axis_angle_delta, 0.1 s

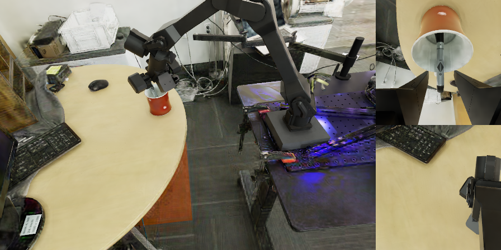R 446 -248 118, 29 -47 -84, 84 55 -1, 41. Camera 335 457 574, 0 -71 -70, -99 9 -10

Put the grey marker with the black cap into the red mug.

position: -0.2 0.2 0.4; gripper: 4.8
